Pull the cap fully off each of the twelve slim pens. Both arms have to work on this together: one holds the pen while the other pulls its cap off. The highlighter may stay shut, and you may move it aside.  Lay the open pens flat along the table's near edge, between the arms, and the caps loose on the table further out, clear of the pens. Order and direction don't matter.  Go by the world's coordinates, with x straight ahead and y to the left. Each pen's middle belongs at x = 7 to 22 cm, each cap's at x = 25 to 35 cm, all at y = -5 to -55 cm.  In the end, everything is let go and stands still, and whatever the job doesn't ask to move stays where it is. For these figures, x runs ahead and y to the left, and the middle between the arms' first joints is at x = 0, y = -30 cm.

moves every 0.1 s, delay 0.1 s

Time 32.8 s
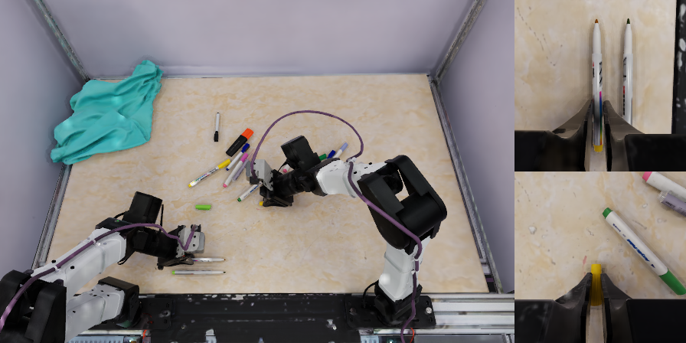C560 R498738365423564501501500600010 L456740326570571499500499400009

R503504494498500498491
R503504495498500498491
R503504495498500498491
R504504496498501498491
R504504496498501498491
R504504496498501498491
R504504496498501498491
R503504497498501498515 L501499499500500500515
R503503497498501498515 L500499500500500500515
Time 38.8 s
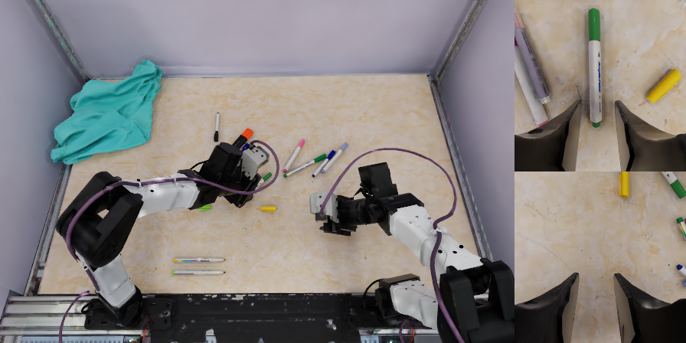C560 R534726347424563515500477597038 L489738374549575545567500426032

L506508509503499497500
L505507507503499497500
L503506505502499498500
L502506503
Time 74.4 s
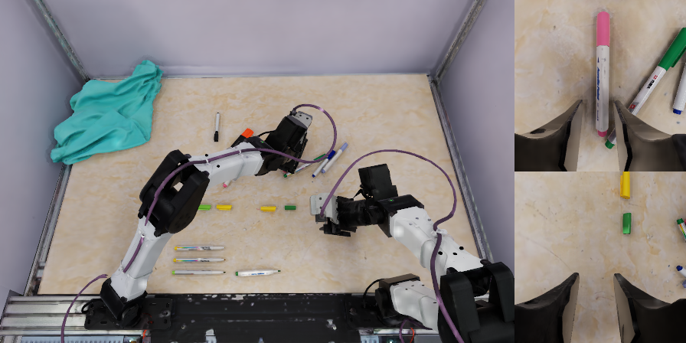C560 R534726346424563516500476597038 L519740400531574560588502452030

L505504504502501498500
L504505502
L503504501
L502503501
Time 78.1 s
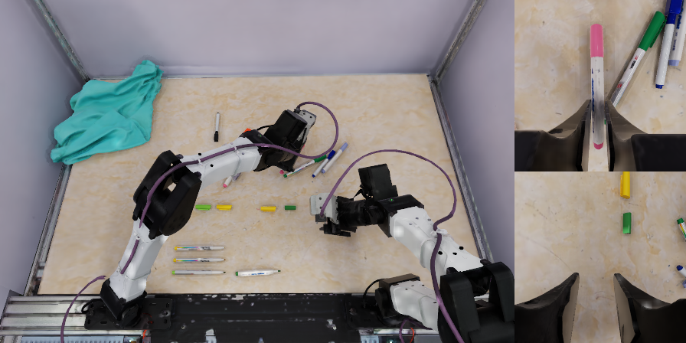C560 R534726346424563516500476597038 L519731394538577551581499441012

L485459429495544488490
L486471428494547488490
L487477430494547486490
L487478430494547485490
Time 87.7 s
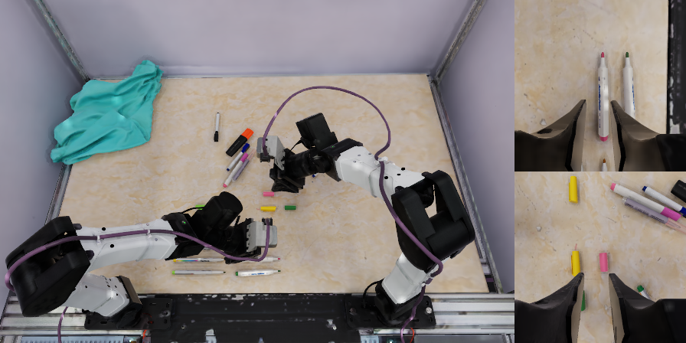C560 R507720367424564509511500599032 L497730328573568502500502400023

R565505478500531497500 L519470543500491500500
R560499483502530498500 L523485564498485502507
R558498483503530498500 L526499579496481504507
R558497482501529498500 L529504587496478504506
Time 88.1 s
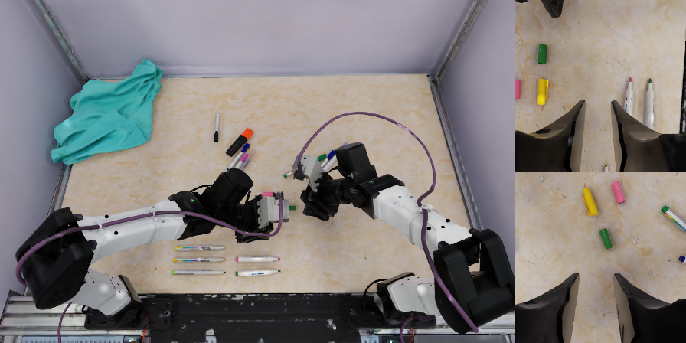C560 R528722355431567527539503592038 L505721341574567508508503400027

R559501477499528497500 L531502590497478503500
R560504473496527497500 L531499590498478502500
R560507470495527496500 L531499590498478502500
R557509467493525496500 L524511579498480502500
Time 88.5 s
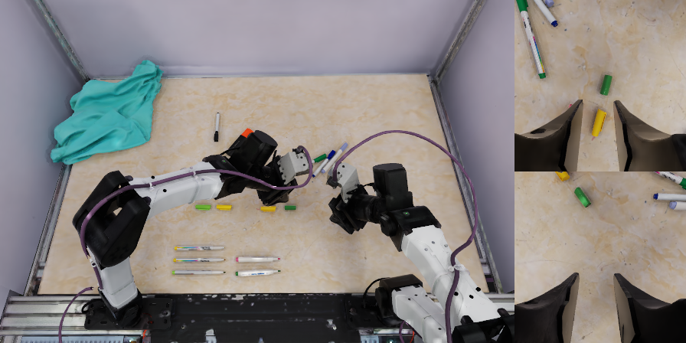C560 R545719349442566548563499578038 L517722368569570520528501404030

R554510466493523496500 L517522566497482503500
R545511468492518497500 L507531545497486503500
R536511470493513498500 L503532533497489503500
R523514475493506500500 L499519521499493502500
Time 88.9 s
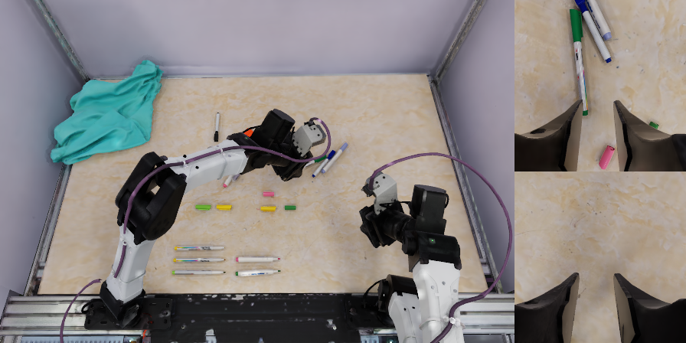C560 R563719342461568562583498555038 L524729386563572529542500409030

R517513480496503500500 L500505518501495500500
R509515486 L500495516502496498500
R505518490500498501500 L500492515503497498500
R500513495501496501500 L499493514502497498500
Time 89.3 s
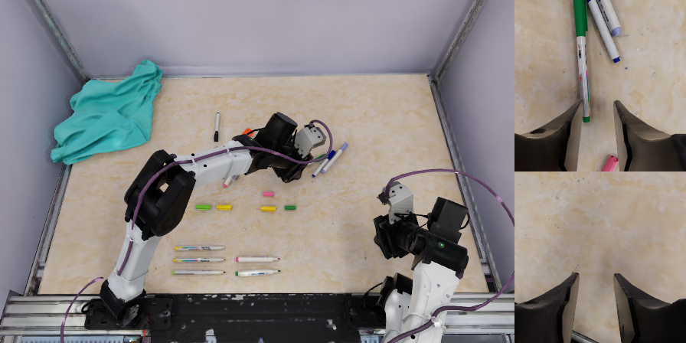C560 R571723336467572561588501547038 L524734387561574529545499411030

R498507499502496500500 L499494514502498498500
R497501502502496500500 L499495512502498498500
R498500502502497500500 L500498508
R498500502 L500502502
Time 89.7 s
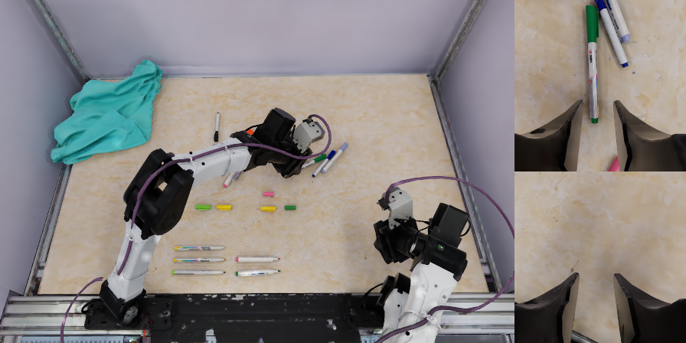C560 R571725335467572561588501547038 L523732390561572532547499412030

R498500502 L502503500
R498500502 L502502499
R499501502 L502501499
hold
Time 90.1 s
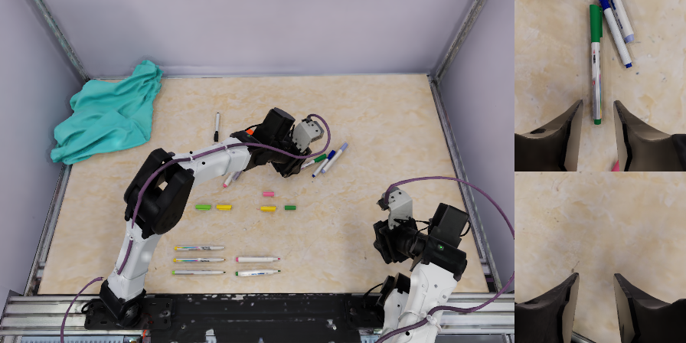C560 R571725335466572561588501548038 L523733391561572532547499412030

hold
R501499502
R501499502
hold
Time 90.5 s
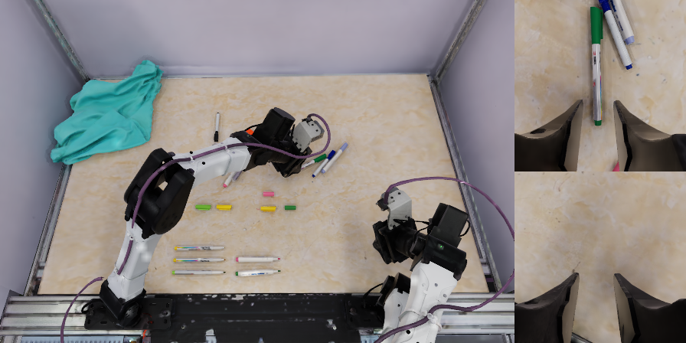C560 R570726335465572561587501549038 L523732391562572533547500412030

hold
hold
hold
hold
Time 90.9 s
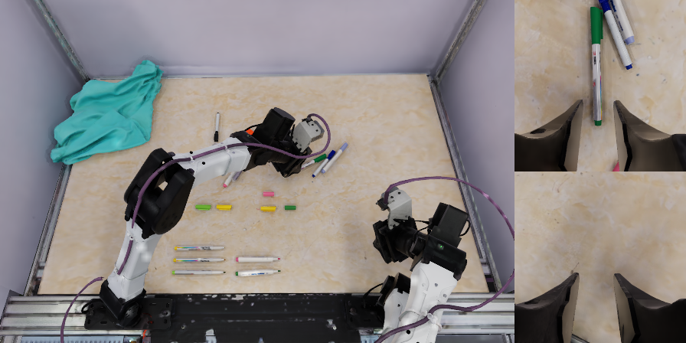C560 R570725335465571561587500549038 L523732391562572533547500412030

L504502501
L509505503
L511509504
L511512504
L507514501
L507513500
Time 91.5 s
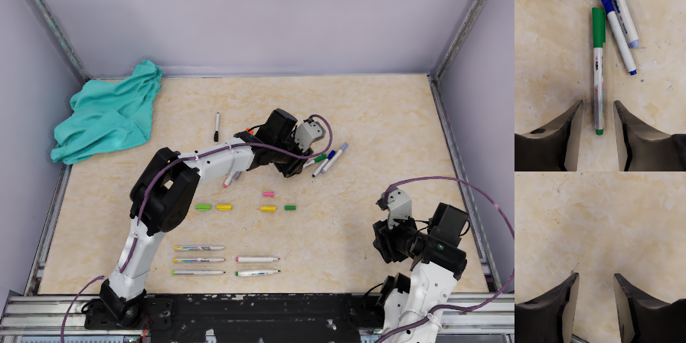C560 R570725335465571561587500549038 L525736392561573532548499412030

L507510500
L506510500
L504510498
L503511496
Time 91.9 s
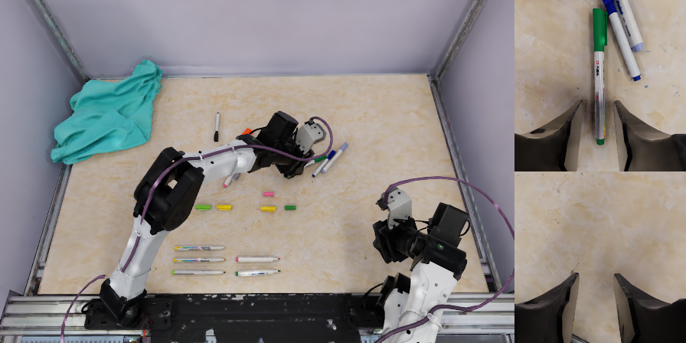C560 R570725335465571561587500549038 L526739393561572533548500412030

L501510495
L500509494
L500509494
L500509493
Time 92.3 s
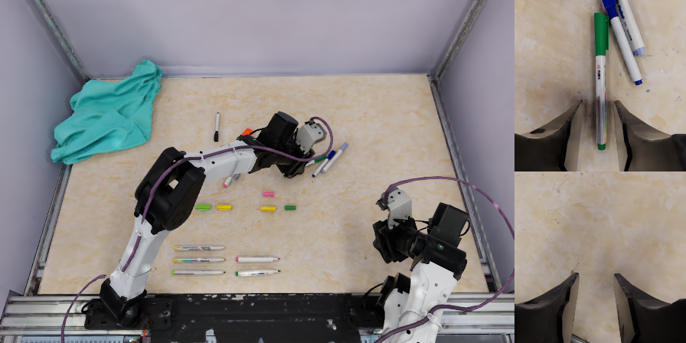C560 R570725335465571561587500549038 L526739394562571534548500412030

L499509493
L499508494
L499506496
L500503499
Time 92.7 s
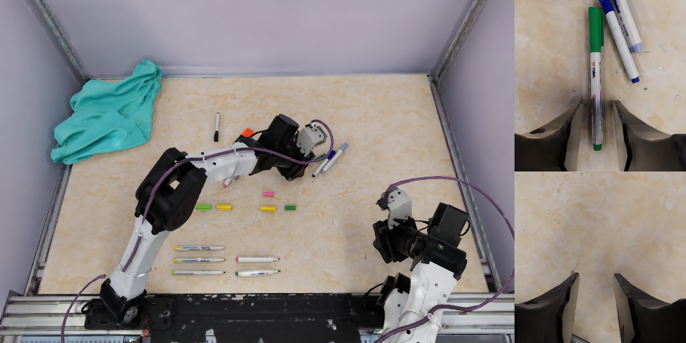C560 R570725335465571561587500549038 L526740393562571533547500412030

L499503499
L499503499
L499503499
L499503499
L499503499
L499503499
L499503499
L499503499
L499503499
L499502499
L499503499
L499503499
L499502499
L499502499
L499502499
R498499500500499500500 L499502499499500501470
R496499500500498500500 L499502499499500501470
R490499501501496500500 L500484499500500500480
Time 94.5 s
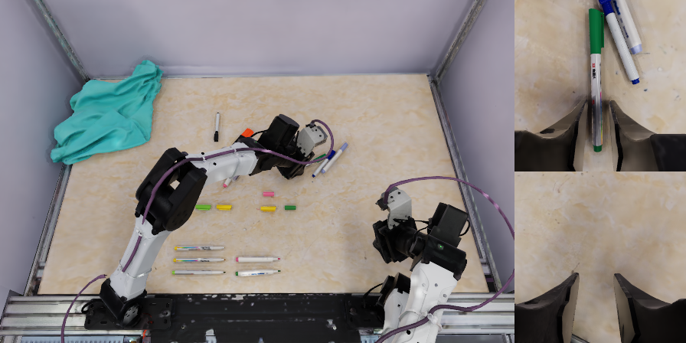C560 R570725335465571561587500550038 L527740393562571533547500412015

R485499503502494500500 L500465502501500500491
R477500505503491499500 L496447498500501500491
R473502507503490499500 L493430496500502499491
R470504508503489499500 L482422488500505497491
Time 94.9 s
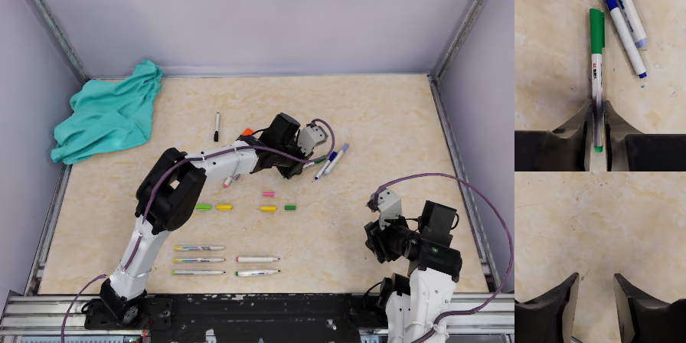C560 R563724335458570558580499560038 L526739392560574531547498412009

R471503510503491499500 L472414481501508495491
R469501513505491499500 L459420470501513491491
R467500516506491499500 L445436461499516491491
R461500518507488499500 L435459454496518491491
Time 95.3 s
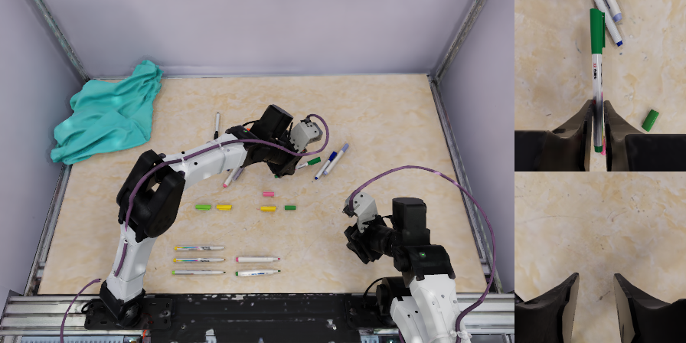C560 R551725335448569550567497574038 L517727383560576523542494409009

R456500521507487499500 L434472453495520492491
R448499523509483500500 L438475450496522491491
R441497526512481501500 L440472448496523490491
R436492529514479502500 L442473448497524488491
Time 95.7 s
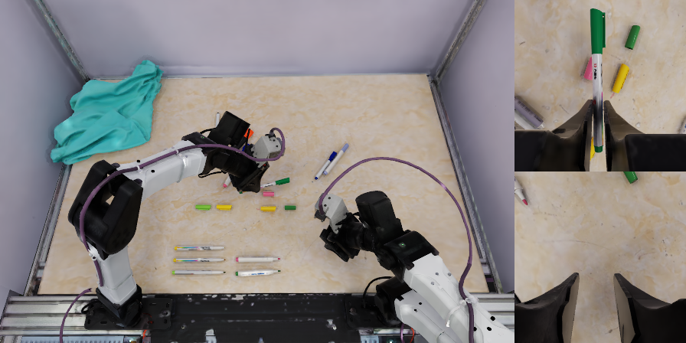C560 R537728336440570537549496587038 L495726369563578507530484406009

R432486531516478504500 L442478447497524488491
R427475535518476506500 L450489451497522489491
R424468536520474507500 L458498455497520490491
R430470533519475508500 L473499466499516490491
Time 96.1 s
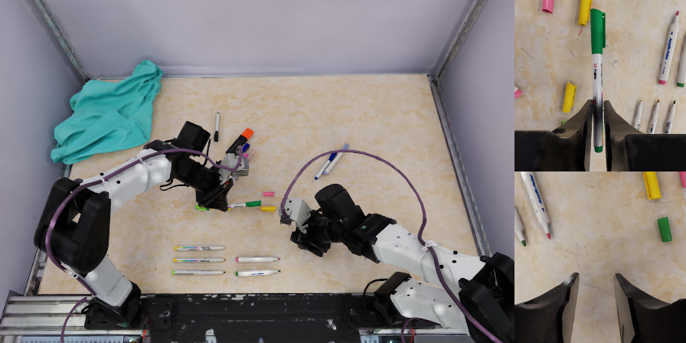C560 R522732338436573524529495596038 L477725357565575493516477404009

R437478526517476507500 L483498476501513490491
R450488517513481506500 L494490487503509490491
R458493512510485505500 L501484494504506490491
R459491509508490506500 L504482498504504491491
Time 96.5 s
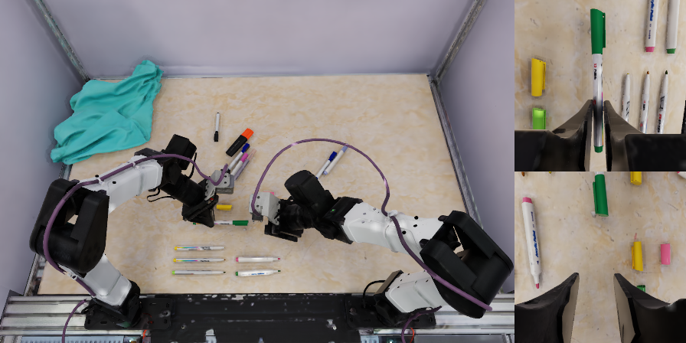C560 R503729344429569516506484598038 L469731348565573481504472404009

R458488509507494506500 L504482498503502492491
R454486509506496506500 L503482498503501492491
R454486511506499505500 L503482498503501492491
R462487513505501505500 L503483498502501493491
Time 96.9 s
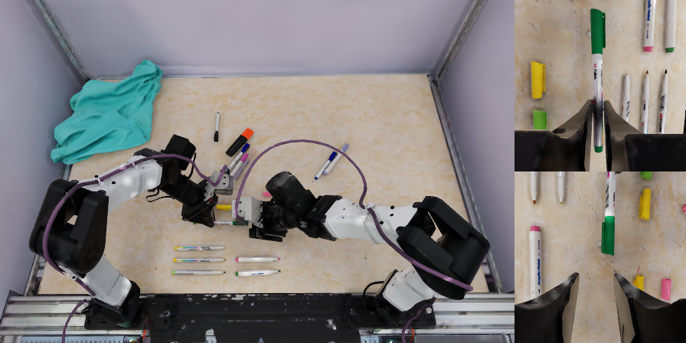C560 R492729344427568511498482598038 L469730348566572481501473404009

R470489513504503504500 L503488499502501495491
R481490511503503504500 L503494499
R487491511503503504500 L501498500
R490491510504502504500 L500500501
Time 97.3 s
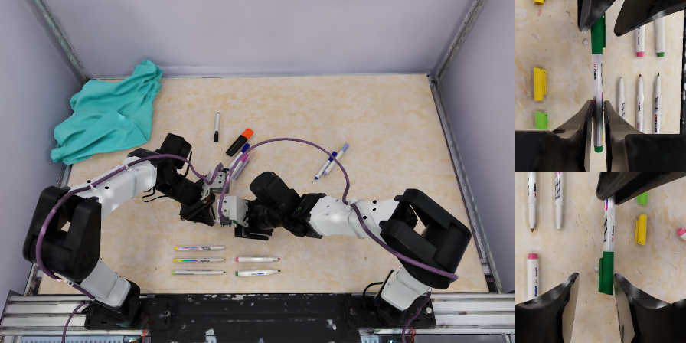C560 R485729344427567511498481598038 L470726347570569481499475403009

R491491510504502504500
R492491509504502503500
R492492509503502503500
R493492508503501503500
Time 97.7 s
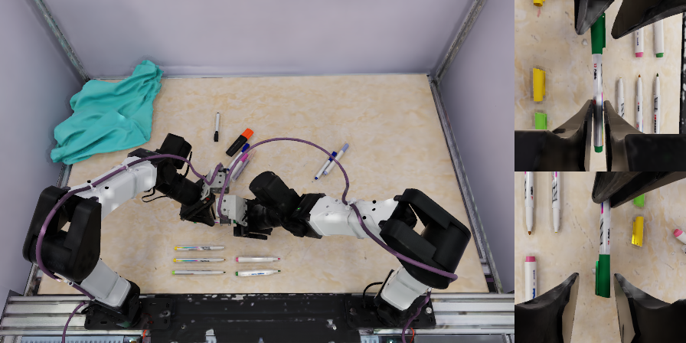C560 R485728345426566513499480598038 L470726347570568481499475403009

R494494506502501503500
R497496504
R499499502
hold
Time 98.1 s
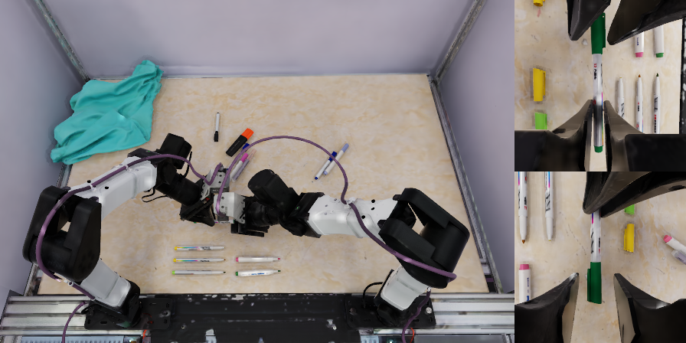C560 R483726347425564515500477597038 L470726347570568481499475403009

hold
hold
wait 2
R501500500500500499462
R501500500500500499462
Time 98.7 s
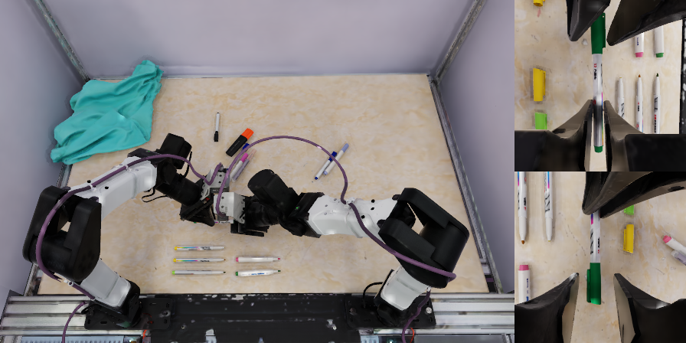C560 R483726347425564515500477597032 L470726347570568481499475403009

R501500500500500499475
R501500500500500499489
R501500500500500499488
R501500500500500499488
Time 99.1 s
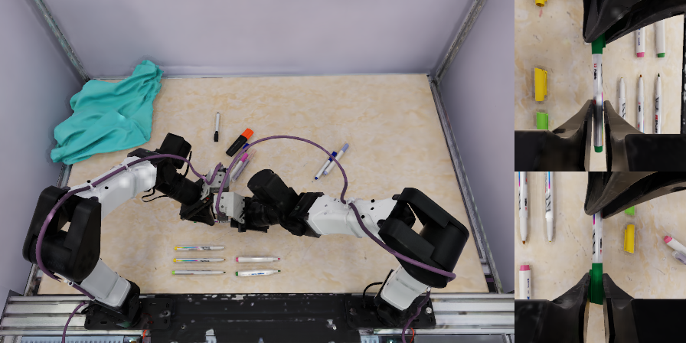C560 R483726347425564515500478598013 L470726347570568482499475403009

R509500500 L492501500
R516500500 L485501500
R524499500 L477501500
R532500497 L471502499
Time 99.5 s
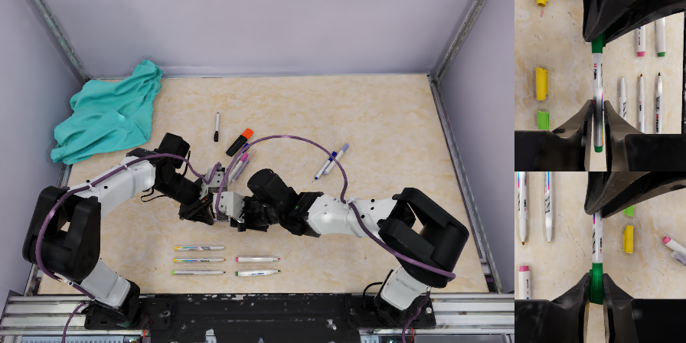C560 R482726347424563515500477597013 L469725348572567482498476403009

R541504495 L464504498499500504491
R550511493497501495490 L455509497499499508491
R545518496494502492490 L456512495499498512491
R523512497495499495490 L476505490501502507491
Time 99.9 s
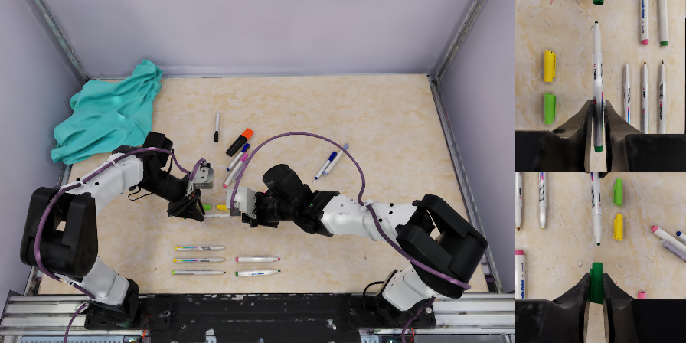C560 R491723349423562518503476597013 L461725350574566485501476403009

R500507503492496498490 L492502485505504503491
R489506510488495499490 L496501483508504502491
R481505521485495500490 L497508481512503501491
R480506525482496501490 L498514484515502501491
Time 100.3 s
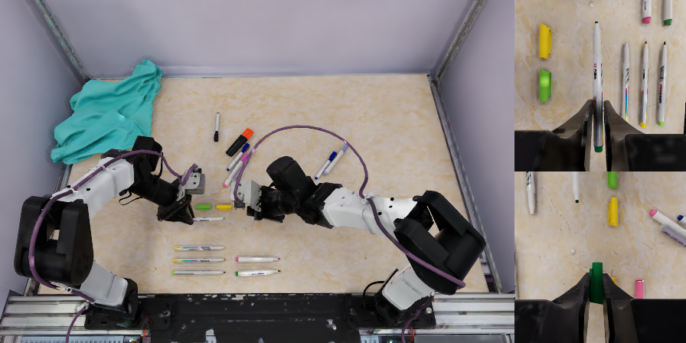C560 R491725354425565515504481598013 L456725347571570488502481402009

R483517518482495501490 L500522489515502500491
R486526511483495500490 L501526494514502500491
R492532500485495500490 L502525500511502500491
R495531494487495500490 L502523502509501500491
